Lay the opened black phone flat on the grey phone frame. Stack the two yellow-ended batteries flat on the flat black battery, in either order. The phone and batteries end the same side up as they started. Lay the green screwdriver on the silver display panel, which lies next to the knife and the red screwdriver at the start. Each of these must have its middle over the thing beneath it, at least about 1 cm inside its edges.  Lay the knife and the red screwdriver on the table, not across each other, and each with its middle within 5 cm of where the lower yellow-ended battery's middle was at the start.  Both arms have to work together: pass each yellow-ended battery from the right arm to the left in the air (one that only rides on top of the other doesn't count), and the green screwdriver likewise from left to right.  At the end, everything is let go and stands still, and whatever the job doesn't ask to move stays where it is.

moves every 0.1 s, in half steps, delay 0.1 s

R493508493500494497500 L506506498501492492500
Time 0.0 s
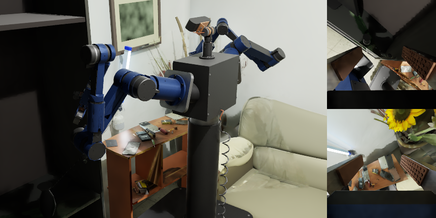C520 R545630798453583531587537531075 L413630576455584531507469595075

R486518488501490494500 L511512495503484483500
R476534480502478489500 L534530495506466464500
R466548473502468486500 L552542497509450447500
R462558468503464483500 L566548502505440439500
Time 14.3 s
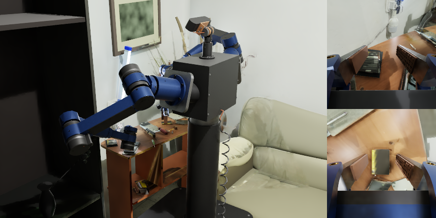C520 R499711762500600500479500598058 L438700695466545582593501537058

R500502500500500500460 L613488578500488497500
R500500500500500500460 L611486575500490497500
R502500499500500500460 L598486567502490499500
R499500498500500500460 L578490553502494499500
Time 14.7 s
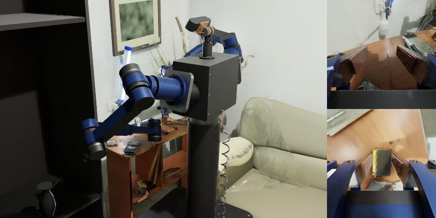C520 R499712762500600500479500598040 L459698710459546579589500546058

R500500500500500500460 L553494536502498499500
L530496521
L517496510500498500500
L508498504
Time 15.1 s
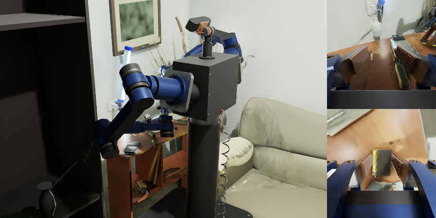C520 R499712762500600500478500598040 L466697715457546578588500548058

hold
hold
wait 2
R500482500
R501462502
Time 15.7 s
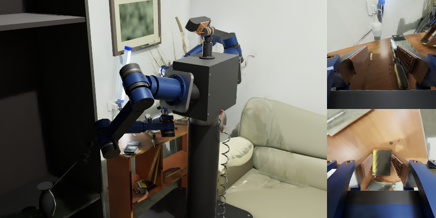C520 R499710761500600500478501598040 L467697715457546578588500548058

R489452491500508500490
R477448482501518502490
R456466463501538502490
R440488445500554500490
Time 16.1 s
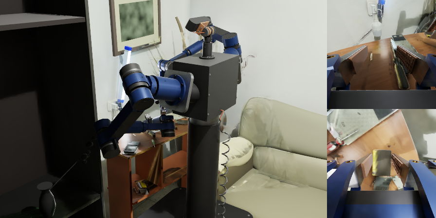C520 R495701758500600500496500600040 L467697715457546578588500548058

R427496427498564501490
R416494418498576501490
R415494416500580500490
R413494415500580500490
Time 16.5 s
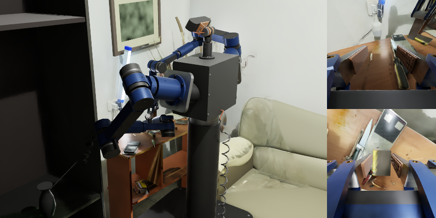C520 R477700742500600500552500585040 L467697715457546578588500548058

R426496425500568500490
R434498432500556500490
R454498450500540500490
R471498467500526500490
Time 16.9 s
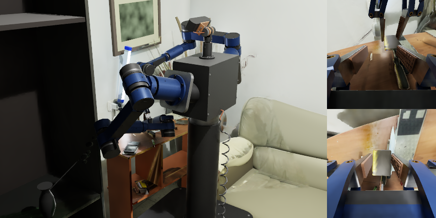C520 R464700728500600500584500555040 L467697715457546578588500548058

R483498480500514500490
R492500489500506500490
R496500495
hold
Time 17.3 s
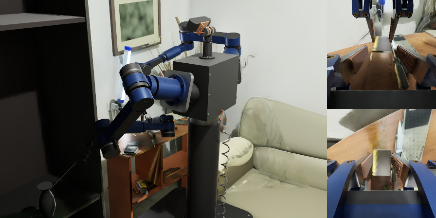C520 R461699726500600500588500548040 L467697715457546578588500548058

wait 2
L491504509
L486506518499502498500
L485504523
L485500523
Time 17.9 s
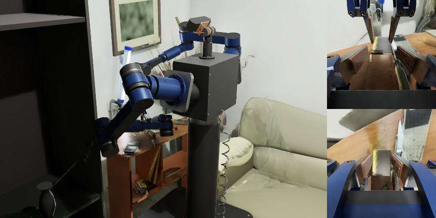C520 R461699726500600500588500548040 L465698718458546578588500547058

L491498519
L498498514502502499500
L500498507502502499460
L498498501500500500460
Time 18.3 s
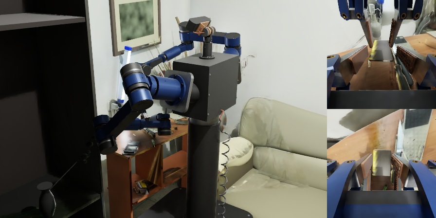C520 R461699726500600500588500548040 L464697721459546579589499546048

L498500501500500500460
L500500500500500500460
L500500500500500500460
L500500500500500500460
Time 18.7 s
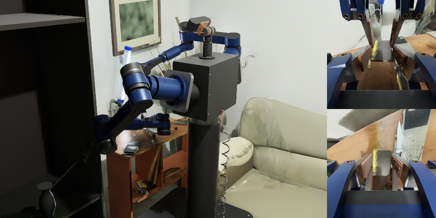C520 R461699727500600500588500548040 L464697721459546579589499546044

R499500498500500500519
R500500500500500500519
R497488510500500500517 L503502488
R492476520500500500506 L507506475
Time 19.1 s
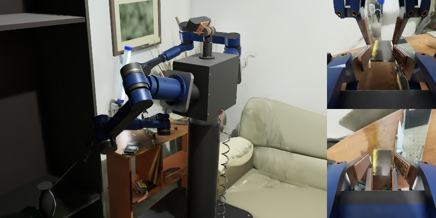C520 R461698726500600500588500547057 L464697721459546579589499546044

R511484519500500500479 L493508466
R535496514500500500479 L479508461500504500490
R570508518500502500485 L447508447500506500490
R600516519 L420510434500508500490
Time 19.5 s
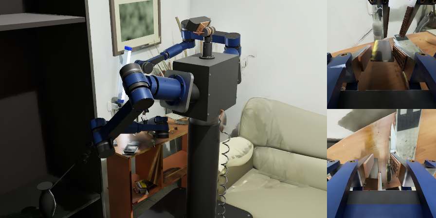C520 R469697729500600500588500547034 L459699712462546580590499544044

R610516522 L403512427498508501490
R607516521500502500500 L400510424498508501490
R577512521 L396508425500508503490
R554508513 L400508424500508503490
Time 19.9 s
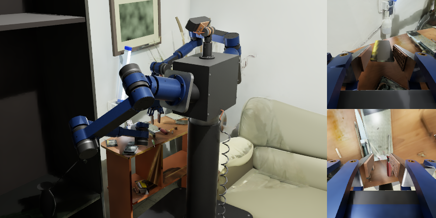C520 R490700733500600500589500546034 L441700697468545583593498536044

R532504507 L414514436497506502490
R518502504 L435514451
R507502503 L463520473500502503490
L483528490
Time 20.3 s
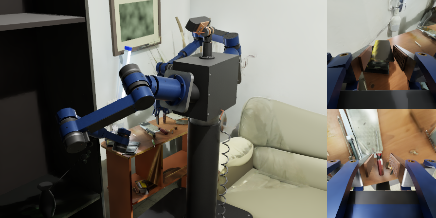C520 R495701734500600500589500546034 L427703687471546584594500533044

L496524498
L500518500
L500508500499500498514
L502502499499500498510
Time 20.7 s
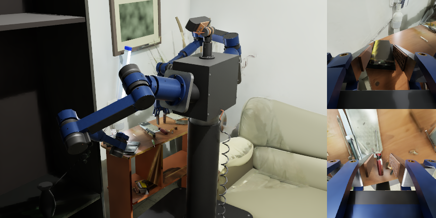C520 R495701734500600500589500546034 L427707687471546584594499533044

L500498500500500500509
hold
hold
hold
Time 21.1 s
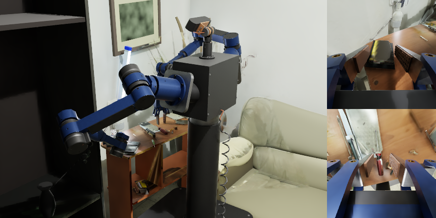C520 R495701734500600500589500546034 L427707687471546584594499533052

R496508498500496500500 L498484501
R491514494500490500500 L496468501
R490520493500488500500 L516464501
R493526493500490500500 L537464500501502502500
R498526497 L576482502500506500476
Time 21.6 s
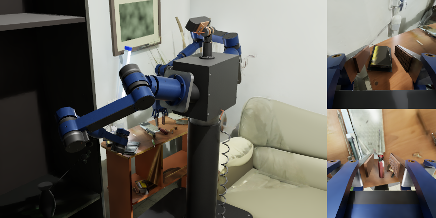C520 R493705733500600500585500552034 L430700687471546584595500532052

R502524499 L604500504500508500476
R502520499 L620504502500508497484
R500516500 L623504502500508497500
R500508500500500500465 L620506502499508498500
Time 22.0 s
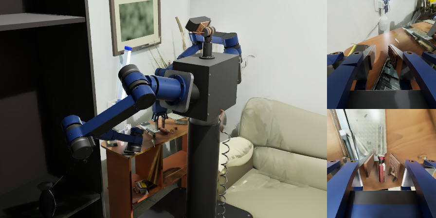C520 R493709733500600500585500552034 L454700687476546586596500527027

R502502499500500500465 L622508501499506498500
R502500499500500500478 L610506502499506498500
R500500500500500500484 L603504502499506498500
R500500500500500500484 L573502502
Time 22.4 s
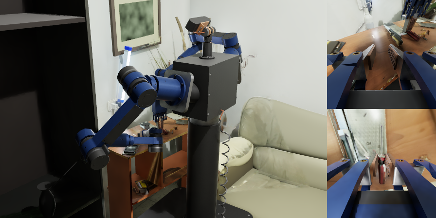C520 R493710733500600500585500552017 L477701688480547586598501522027

R500500500500500500484 L547502500500502497500
L530500501
L516500501
L506502501
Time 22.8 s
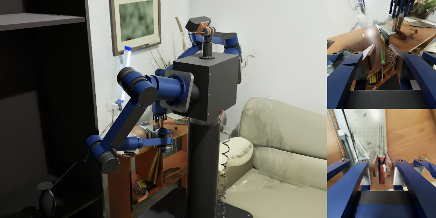C520 R493710733500600500585500552016 L484701688482547587598500521027

hold
hold
hold
R501482502 L500510500500506500500
R501466502 L498522501500512500500
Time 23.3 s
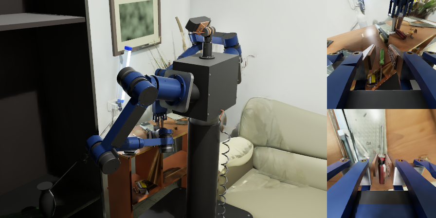C520 R493708733500600500585500553016 L485702688484547587598499519027

R505458514 L493528500498508501500
R510456527 L494528499
R521478559501502502490 L502522499499502498500
R532498588501504502490 L504518499
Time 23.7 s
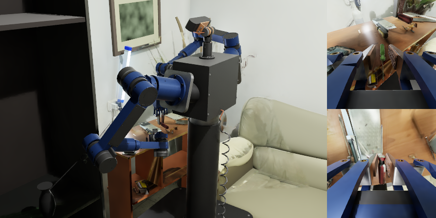C520 R495701738500600500585500553016 L484707688487547587599500515027

R540504609500506500490 L500508500500500500473
R544506619500508500490 L500502500500500500473
R541510604500508500490 L500500500500500500484
R532514585 L500500500500500500490
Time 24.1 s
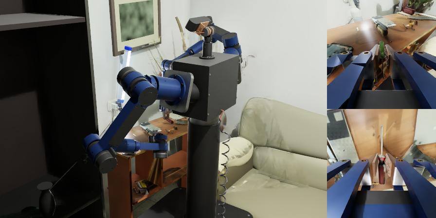C520 R504702762499600500587501549016 L485709688487548587599500514011

R518526546 L500500500500500500490
R505534516 L500500500500500500490
R502528503
R503520500
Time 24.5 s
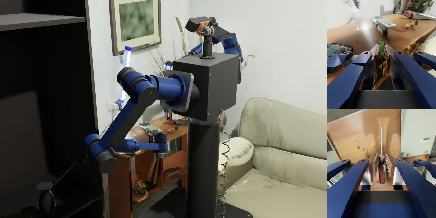C520 R506708768500600500587501549016 L485709688487548587599500514011

R500510500500502500514
R500502500500502500513
R500498500500500500512
hold
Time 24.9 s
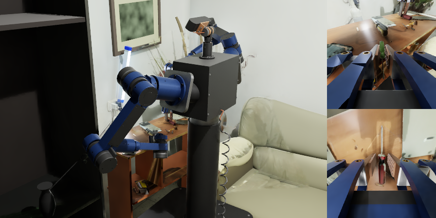C520 R506709768500600500587501549026 L485709688487548587599500514011

hold
hold
R502484499 L497486500
R502468499 L494474499
R486460488 L493460515
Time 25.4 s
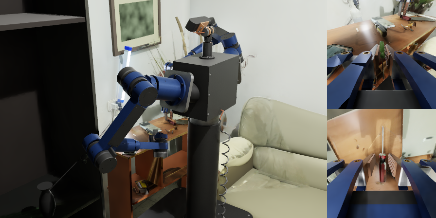C520 R506706768499600500587501548028 L485706688488548587599499514011

R472456476500498500500 L492450526
R446472450500494500500 L491464549500504500490
R427492427500492500500 L486480569502506499490
R419500413500490500500 L485486558503504500490
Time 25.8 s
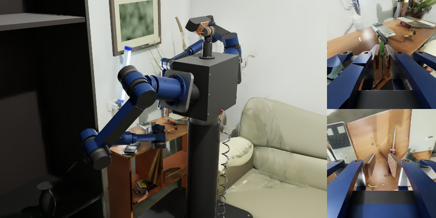C520 R496700758500600500586500551028 L482699697490548587599499512011

R415500406500488500500 L488490541501504502490
R418500411500488500500 L493494527
R427500420500490500500 L496494515
R447500437499492498500 L499498506
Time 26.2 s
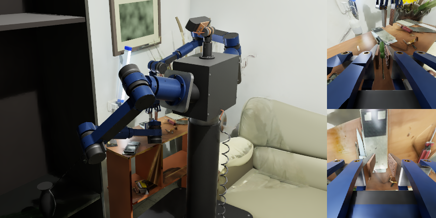C520 R479701741500600500582500557028 L480698704491547588599500510011

R468500459
R481500474
R489500485500498500500
R496500495
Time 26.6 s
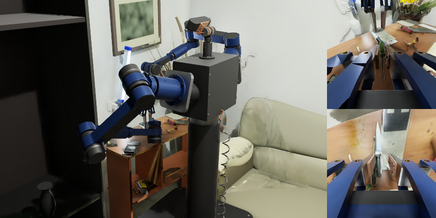C520 R474700735500600499581500558028 L480698704491547588599500510011

hold
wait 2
R499512516
R495522531
R496530535501502502500
